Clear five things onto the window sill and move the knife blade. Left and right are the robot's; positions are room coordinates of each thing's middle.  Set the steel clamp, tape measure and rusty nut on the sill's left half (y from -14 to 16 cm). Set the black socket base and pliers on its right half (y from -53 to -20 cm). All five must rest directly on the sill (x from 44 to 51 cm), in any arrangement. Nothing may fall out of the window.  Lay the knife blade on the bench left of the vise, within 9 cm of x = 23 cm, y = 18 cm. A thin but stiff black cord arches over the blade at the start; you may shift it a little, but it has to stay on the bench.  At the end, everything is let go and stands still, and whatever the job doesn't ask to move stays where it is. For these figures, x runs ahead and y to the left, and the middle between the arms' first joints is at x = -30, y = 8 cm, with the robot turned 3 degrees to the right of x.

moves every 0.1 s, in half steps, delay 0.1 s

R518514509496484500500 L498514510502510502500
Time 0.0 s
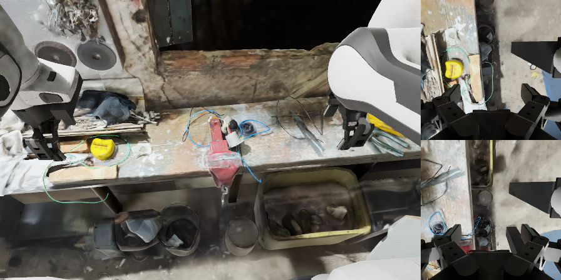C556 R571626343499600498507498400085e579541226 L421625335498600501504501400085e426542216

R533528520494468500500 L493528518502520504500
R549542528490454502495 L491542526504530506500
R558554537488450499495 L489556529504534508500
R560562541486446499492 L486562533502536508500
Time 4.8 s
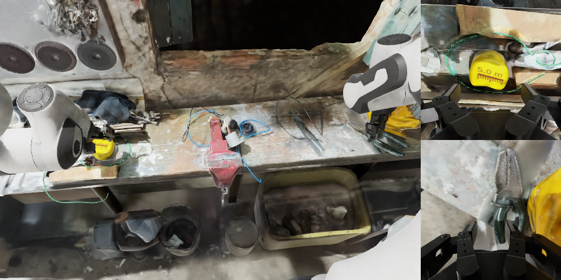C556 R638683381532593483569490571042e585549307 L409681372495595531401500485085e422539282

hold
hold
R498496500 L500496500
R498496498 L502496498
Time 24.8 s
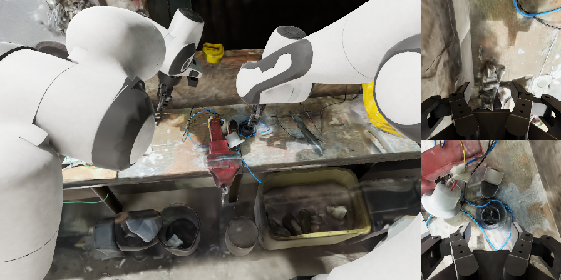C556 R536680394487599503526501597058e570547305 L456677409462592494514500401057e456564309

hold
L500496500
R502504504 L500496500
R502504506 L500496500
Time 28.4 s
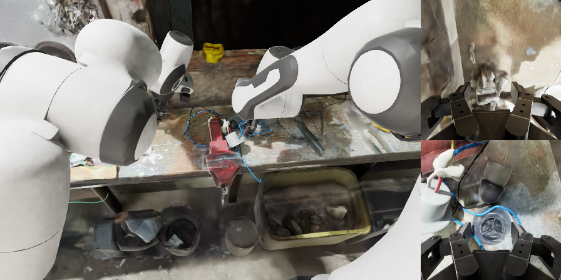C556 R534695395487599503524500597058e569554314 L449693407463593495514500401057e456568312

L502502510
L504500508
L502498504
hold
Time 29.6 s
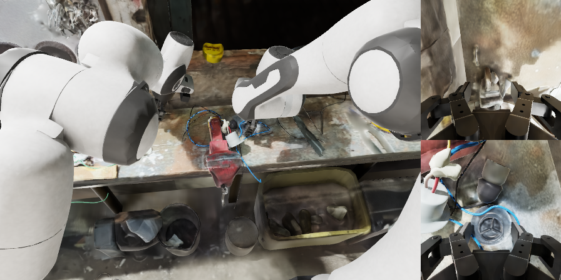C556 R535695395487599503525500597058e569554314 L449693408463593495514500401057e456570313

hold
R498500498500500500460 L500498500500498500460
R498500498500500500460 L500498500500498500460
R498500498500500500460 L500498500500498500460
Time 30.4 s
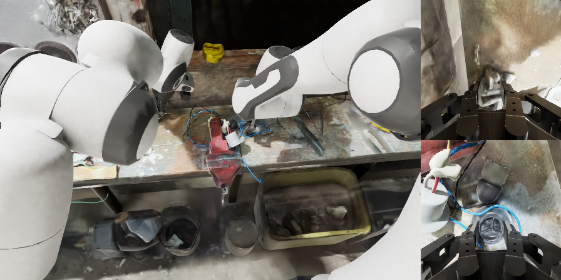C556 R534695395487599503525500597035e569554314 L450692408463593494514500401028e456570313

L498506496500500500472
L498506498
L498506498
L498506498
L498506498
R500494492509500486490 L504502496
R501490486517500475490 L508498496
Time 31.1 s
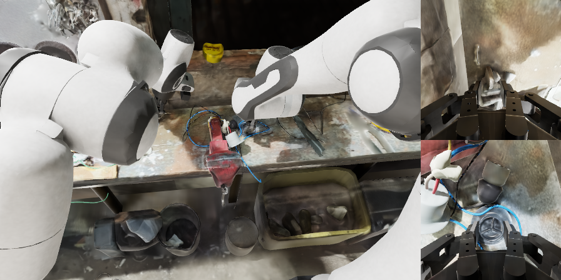C556 R534695395488599504525499597035e567554313 L450692408463593494514500401028e456570313

R499484484526500463490 L516492499
R497480480530500459490 L526486499
R503478484526500463490 L534476502
R511478488521502471490 L544466504
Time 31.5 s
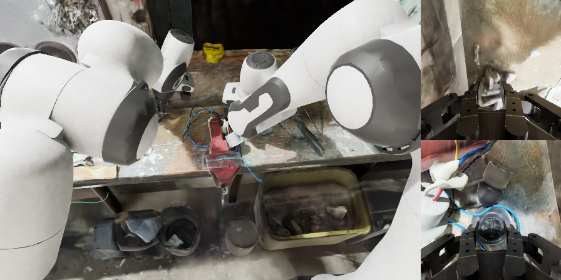C556 R533693395509598517522482596035e559552310 L450692408463593495514500401028e456570313

R524476497513502483490 L548448502
R534472504506500492490 L548428502
R538450508 L538410504
R538430510 L530396501
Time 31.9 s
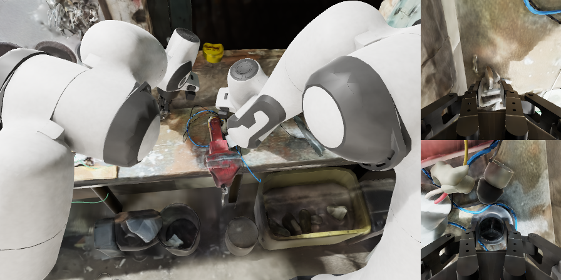C556 R535692395516596521522476595035e554552306 L455690408463593494512499401028e456569312

R528406505 L524388499
R522390499 L518386497
R514382491 L514386495
R509382484 L512388493
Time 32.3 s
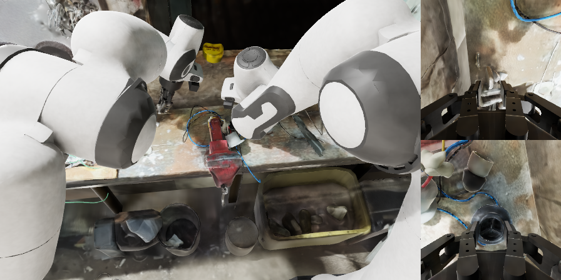C556 R538681399517596523522473594035e558548302 L458679408464593494513499401028e456565309

R505412480 L508410494
R505444478 L506430496
R505472476 L502448498
R507488476 L500458498502500506490
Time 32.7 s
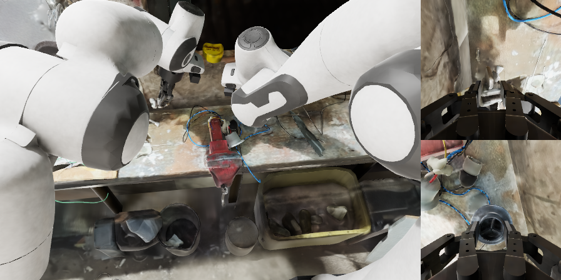C556 R538671400517595524521472594035e561544297 L459673408465594494514499401028e455562307

R507492476494498502490 L500460498502500506490
R505488480 L500460498502500506490
R501486486 L500462500504500506490
R498486492 L498468502504500504490
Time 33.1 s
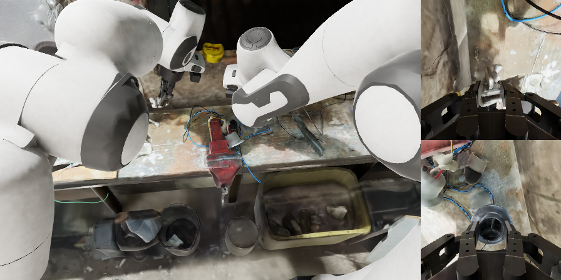C556 R539671397517596522521475595035e562543296 L459671408464593493514498401028e455561306

R498492496 L496480502
L496492500
L496504500
R500506502 L496508498
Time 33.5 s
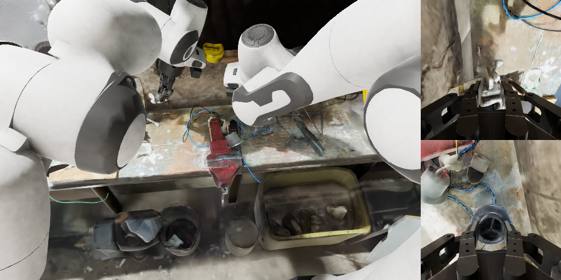C556 R539669396516596522521475595035e562542294 L459667408463593495514500401028e454560305

R500504504 L498510498
R500504504 L500508498
R500504504 L500506500
R500504504 L502504502
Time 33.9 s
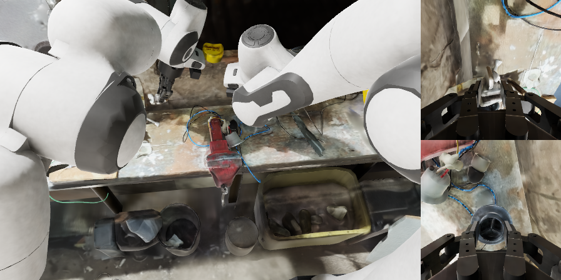C556 R539670396516596522521475595035e562542294 L459668407463593494514499401028e454560305

R500504504 L502504504
R500504504 L502502504
R500504504 L502502504
R500504504 L502502504
R500504504 L502502504
R500504504 L502502502
R500504504
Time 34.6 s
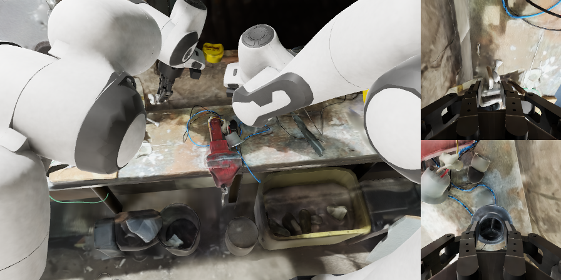C556 R539670396516596522521475595035e562542294 L459668408463593495514500401028e454560305

R500504504
R498502506
R498500506
R498498506
R498498506
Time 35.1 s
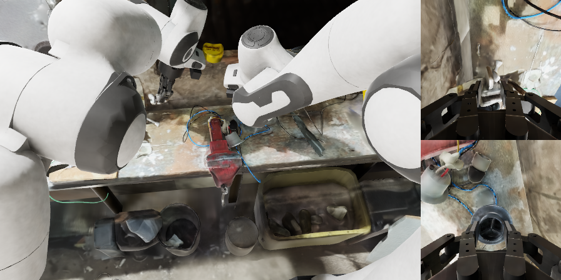C556 R539670396516596521521475595035e562542295 L459668408463593495514500401028e454560305

R498498506
R498500506
R498500504
hold
hold
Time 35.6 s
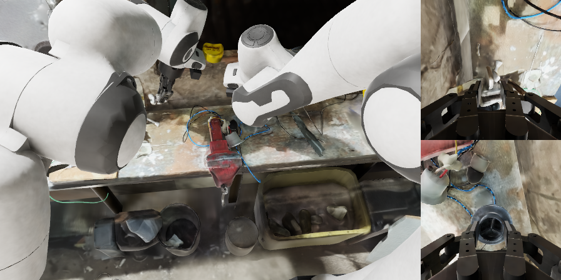C556 R539670396516596522521475595035e562542295 L459668408463593495514500401028e454560305

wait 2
R509488524500502504490 L507486514500514500490
R520474547496502508490 L517472527500528500490
R529464569494500510490 L526460537498540500490
R536458578492498510490 L530450541498548500490
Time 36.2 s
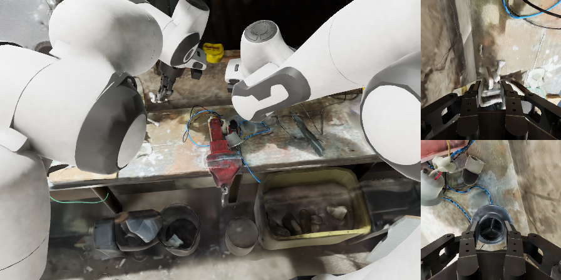C556 R540668400513597522523476594035e563543296 L460667410462592498507501400028e455560305

R534458580490498510490 L530444543498550500490
R528460577490498510490 L528444543496550498490
R524462575490498510490 L526442539496550498490
R522464577490498510490 L524440539496552498490
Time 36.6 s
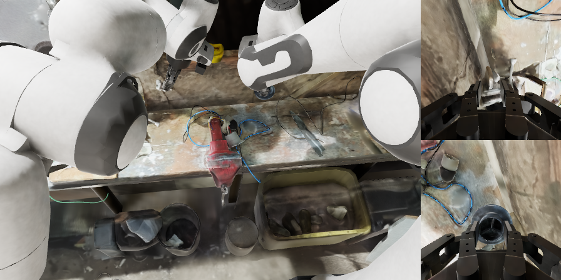C556 R547660414507598519524480595035e565545301 L466660417462592508481501402028e455560305

R522464577488498509490 L524440537496552498490
R524462577488496509490 L524438535496552498490
R524460579487496511490 L526440535498550498490
R524460581489496512490 L526440537498550500490
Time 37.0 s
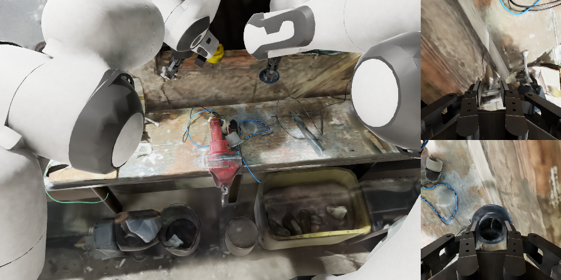C556 R551655425502599514525486596035e567549308 L470653424466592517457501410028e454560305

R524460583489498512490 L528444537498552500490
R524462583489498512490 L530446539496552500490
R524464585487498511490 L528454541496550500490
R524468587489496514490 L526462543498548500490
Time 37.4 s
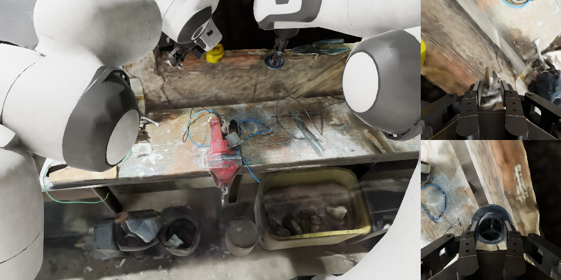C556 R556649437496599510526491596035e569556316 L475647430471593524436500423028e452560306

R526470591489496514490 L522480545498542500490
R526472593489496514490 L520500545498536500490
R522492583491496512490 L514522545498524500490
R516510575494496510490 L510538545498516500490
